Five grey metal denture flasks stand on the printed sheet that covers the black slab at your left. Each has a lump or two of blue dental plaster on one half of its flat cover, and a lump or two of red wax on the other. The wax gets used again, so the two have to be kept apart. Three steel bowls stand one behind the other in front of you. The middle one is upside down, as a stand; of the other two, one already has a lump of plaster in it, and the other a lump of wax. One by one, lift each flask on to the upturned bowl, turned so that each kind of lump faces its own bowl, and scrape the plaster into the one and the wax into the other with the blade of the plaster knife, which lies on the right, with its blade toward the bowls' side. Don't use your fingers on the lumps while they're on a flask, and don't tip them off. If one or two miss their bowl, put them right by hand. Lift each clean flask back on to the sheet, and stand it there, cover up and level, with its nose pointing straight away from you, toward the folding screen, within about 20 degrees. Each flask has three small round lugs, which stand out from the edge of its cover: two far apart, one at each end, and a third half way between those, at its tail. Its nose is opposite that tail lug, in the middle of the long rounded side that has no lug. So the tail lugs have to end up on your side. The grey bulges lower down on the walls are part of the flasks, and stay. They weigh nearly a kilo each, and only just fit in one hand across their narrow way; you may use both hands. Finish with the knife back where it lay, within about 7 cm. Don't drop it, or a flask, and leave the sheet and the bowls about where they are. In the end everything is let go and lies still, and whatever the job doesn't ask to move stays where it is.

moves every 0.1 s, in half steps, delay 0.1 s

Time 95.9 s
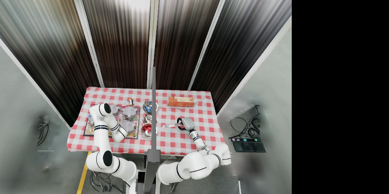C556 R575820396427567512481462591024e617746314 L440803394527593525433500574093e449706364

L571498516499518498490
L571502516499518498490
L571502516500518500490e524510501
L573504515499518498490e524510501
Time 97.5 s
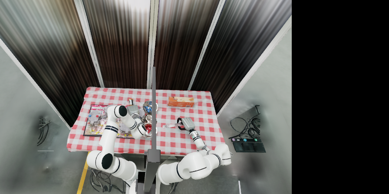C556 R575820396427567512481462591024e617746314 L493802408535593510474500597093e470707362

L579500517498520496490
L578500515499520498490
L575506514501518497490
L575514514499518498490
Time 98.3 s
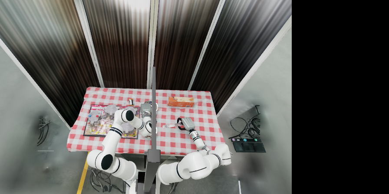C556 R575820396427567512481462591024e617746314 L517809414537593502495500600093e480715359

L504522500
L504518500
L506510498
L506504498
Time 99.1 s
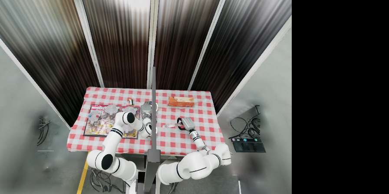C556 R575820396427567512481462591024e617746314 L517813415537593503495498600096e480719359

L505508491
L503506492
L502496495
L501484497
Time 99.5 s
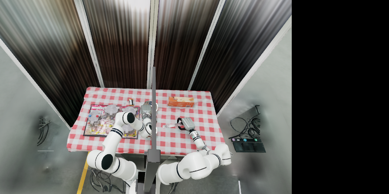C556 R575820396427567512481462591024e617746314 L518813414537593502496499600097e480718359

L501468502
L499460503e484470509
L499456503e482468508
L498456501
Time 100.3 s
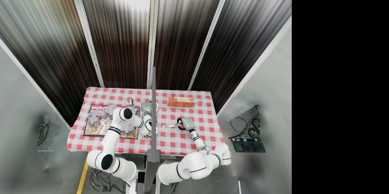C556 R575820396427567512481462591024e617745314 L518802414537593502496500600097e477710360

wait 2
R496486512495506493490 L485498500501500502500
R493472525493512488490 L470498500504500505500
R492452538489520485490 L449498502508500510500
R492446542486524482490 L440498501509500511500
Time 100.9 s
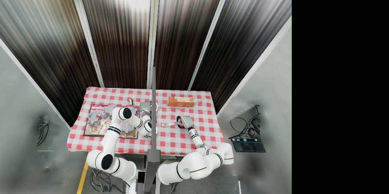C556 R574816399434574514482467593024e619741315 L514802414535593503497498600097e476710361

R479446543481526486490 L434496502511498511500
R472454542479524485490 L434496502512498512500
R453474537474520489490 L435498499510500513500
R443492534471518488490 L437496500511500511500
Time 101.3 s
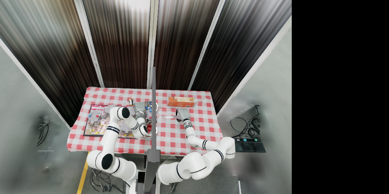C556 R570807408449585513494481598024e619734323 L502801414528596511497490599097e473710362

R437512522473512492490 L435496501511498511500
R438522513478506498490 L437496500510498513500
R447518507487504499490 L454500499506500510500
R446508505 L471502499504500505500e484514504
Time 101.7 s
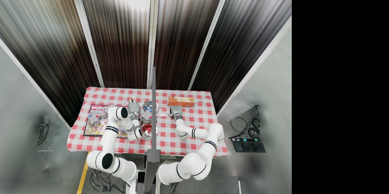C556 R559810412455589501500499600024e607730340 L490800414520596518497482598097e471711362

R444502501 L486502497e486510504
R446500501 L495502498
R458498502
R468498500
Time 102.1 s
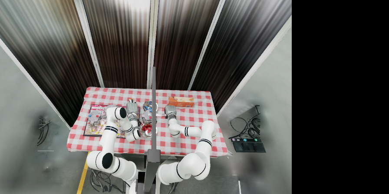C556 R548810412455589501501500600024e599732345 L487800414519596519497481598097e469713363

R483498518500498500490
R490498534498496501490
R497498551500494500490
R496496558500492500490
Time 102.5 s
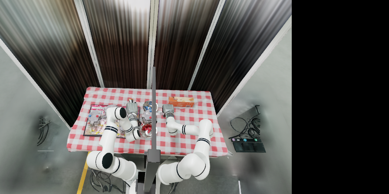C556 R545811416455589499499500600024e595732347 L487800414519596519497481598097e469713363

R496496558500492500490
R493496557501494502490
R495498515501498502490
R497498471500502500490
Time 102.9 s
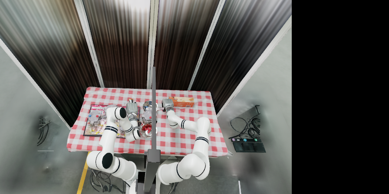C556 R545810427455589498495500600024e592730349 L487800414519596519497481598097e469713363

R499500446500506500490
R509500442502508499490
R507502439500506500490
R504502438500506500490
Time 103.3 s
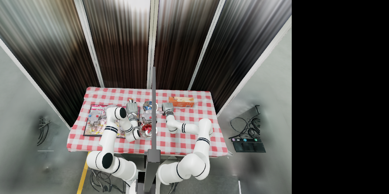C556 R545810418454589499498500600024e594731347 L487800414519596519497481598097e469713363

R503500438500506500490
R500500437499506498490
R499500440
R497500441500504500490
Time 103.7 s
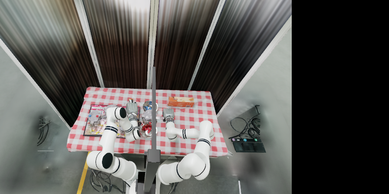C556 R545810404455589501503500600024e597734345 L487800414519596519497481598097e469713363

R515498463501500502490
R530494488502494504490
R552492500505490507490 L516502498501500502500
R559494495508486510490 L533502497500500506500
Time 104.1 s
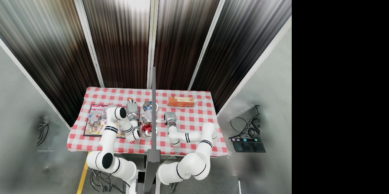C556 R549809398452588501501499600024e602734341 L487800414518596519497481598097e470713362

R566504492512484512490 L554502495499500509500
R564512493517484515490 L563502496500498511500
R564522493519482514490 L570504492499498509500
R557528492521482513490 L569506493499498509500
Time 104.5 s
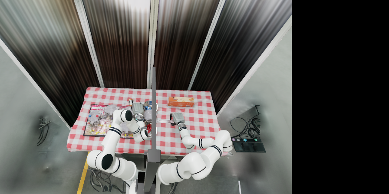C556 R561810398441581505492488599024e617732327 L498801413511598519498481598097e479715360

R536522492513488505490 L542504496
R525522492512490504490 L537504495500500504500
R520518496515490511490 L535502496500498506500
R530524494513490505490 L543502495500500504500
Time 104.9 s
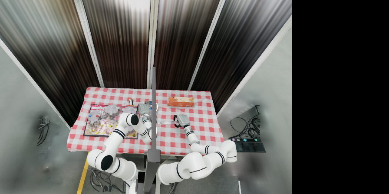C556 R568814397434574509486476596024e622737316 L507802413505598519498481598097e487718356

R516516496510492502490 L526502496
R512512497508494503490 L523500497
R512512497506494504490 L520502496501500502500
R512512497507494501490 L521502498502500504500
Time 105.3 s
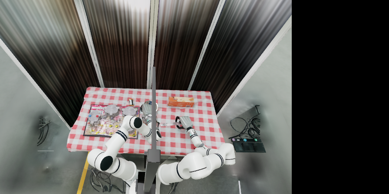C556 R571816396430571510484470594024e621740313 L512802412503598519498481598097e491720353

R508508499508494503490 L516502498
R506508498506496504490 L516500498499500503500
R506508500505496502490 L516500498
R506508500506496504490 L516500498
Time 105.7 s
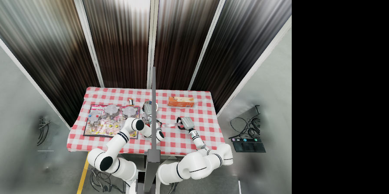C556 R574819396427568511482465592024e618744314 L516802412500598519499481598097e494722350

R504506500 L510500498
L506500498
hold
hold
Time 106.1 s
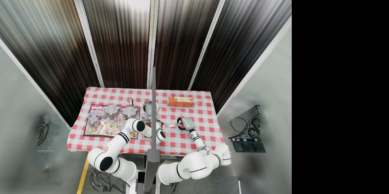C556 R575820396426567512481463591024e617746314 L517802412501598519499481598097e495723349

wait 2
L500512500
L499526498
L499536498
L497536499
L497528508499500503500
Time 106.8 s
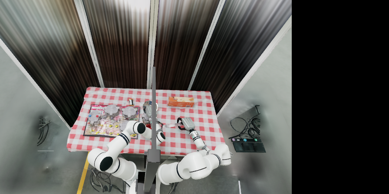C556 R575820396426567512481463591024e617746314 L518807411501598519499481598097e496727348

L497522514498500501500
L498518516488498498500
L498518512478500500500
L500514506475498497500
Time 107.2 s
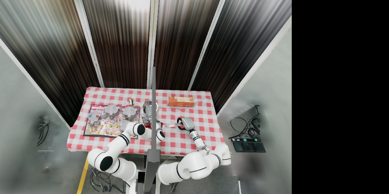C556 R575820396426567512481463591024e617746314 L517812413499599515499485599097e495730347

L500516500475498497500
L499510498486498497500
hold
L499500498500500500469
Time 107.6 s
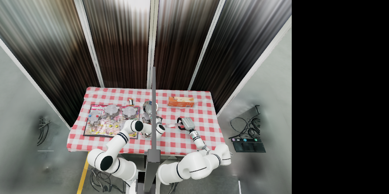C556 R575820396426567512481463591024e617746314 L517814414500600500499500600097e492726350

L499502498500500500469
L500502500500500500481
L500502500500500500481
L499502498500500500481
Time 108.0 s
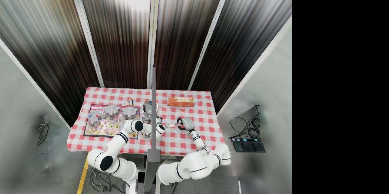C556 R575820396426567512481463591024e617746314 L517814414500600500498500600093e492726350

L502498504
L503494507
L503478507
L502462506
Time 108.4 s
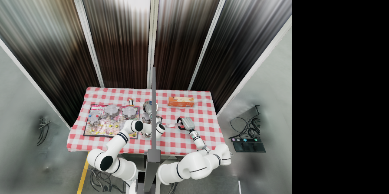C556 R575820396426567512481463591024e617746314 L517814414500600499499501600093e492726350

L501466508
L496472517507498501490
L497482514
L499484513
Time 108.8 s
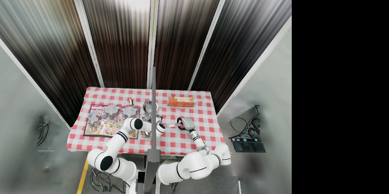C556 R575820396426567512481463591024e617746314 L518811413500600498499502600093e492723352

L499484513
L498484512
L498488510
L499492507
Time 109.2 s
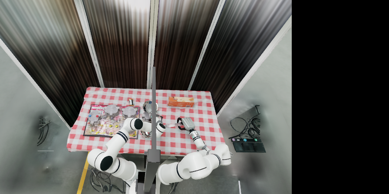C556 R575820396426567512481463591024e617746314 L518810414500600499498501600093e492723352

L500496504
L499496503
L499498503
hold
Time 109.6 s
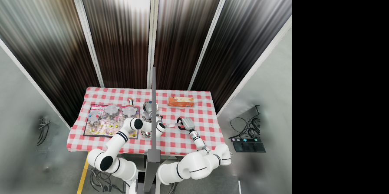C556 R575820396426567512481463591024e617746314 L517809415500600500498500600093e492722352

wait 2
L497486497
L495470493499502498490
L472462490500504500490
L452464488500508500490
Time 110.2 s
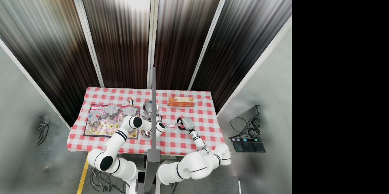C556 R575820396426567512481463591024e617746314 L517806413501600500500500600093e490718354

L431480485499510503490
L426490488501512502490
L425498486501512502490
L425498486499512503490
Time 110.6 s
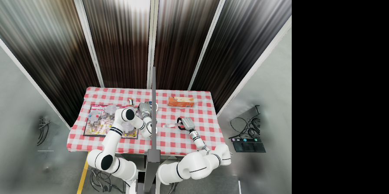C556 R575820396426567512481463591024e617746314 L506802411501600500507500600093e480710359

L426498488499510503490
L426498488501510502490
L427500485501512502490e432494513
L426500483501512502490e428494510
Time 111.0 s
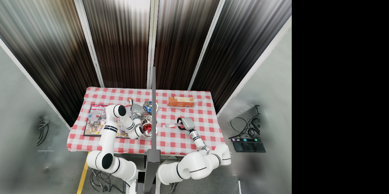C556 R575820396426567512481463591024e617746314 L491802407500600500517500598093e467706363

L424498484500510500490
L425498486500510500490
L425498486500510500490
L426500483499510503490
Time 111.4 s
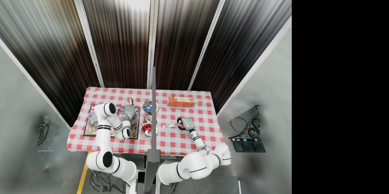C556 R575820396426567512481463591024e617746314 L476802404501600500526500596093e453705364

L426500483499510503490
L428502482500512500490
L427502480500512500490
L425502481498510501490
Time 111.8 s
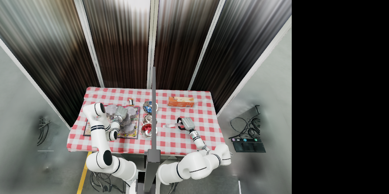C556 R575820396426567512481463591024e617746314 L463802401500600500535500594093e440703361

L428500482498510501490
L426500483501510502490
L424500484501510502490
L424502484498510501490
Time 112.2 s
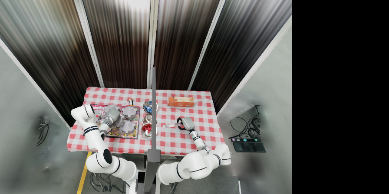C556 R575820396426567512481463591024e617746314 L449802397501600500544500590093e428701357

L429512486501510502490
L434524486501510502490
L454546489
L472556494501502502490
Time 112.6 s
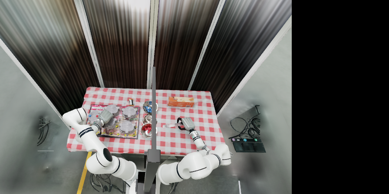C556 R575820396426567512481463591024e617746314 L436806395500600500551500586093e420703352

L491540495
L500530500
L500530504e491532493
L499532503e491532493
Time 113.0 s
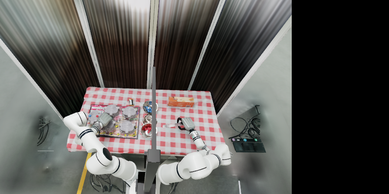C556 R575820396426567512481463591024e617746314 L433814394499600500552501585093e418711352

L498528501
L501516502
L498512501
L497512503
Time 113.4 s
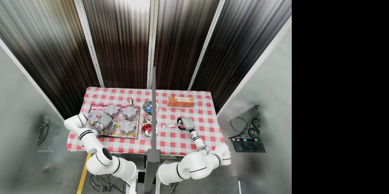C556 R575820396426567512481463591024e617746314 L433819394499600499552501585093e417716351

L499514503
L499512503
L498512501
L498514501
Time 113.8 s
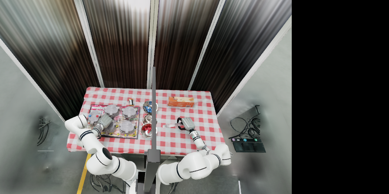C556 R575820396426567512481463591024e617746314 L433822394499600500552501585093e417718351

L498508501
L498504501
L500504500499498498515
L499504498499498498515
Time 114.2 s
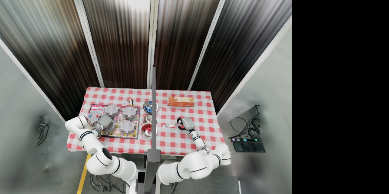C556 R575820396426567512481463591024e617746314 L433822394499600500552500585093e417719351

L499504498497496499510
L498506494
L498506494
L498504496
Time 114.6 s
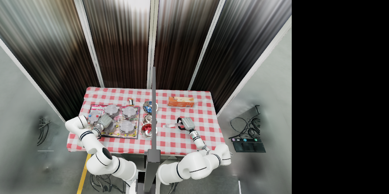C556 R575820396426567512481463591024e617746314 L433822394500600500551500586096e417719351

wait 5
L500486500
L501470502
L500450504
L499438503
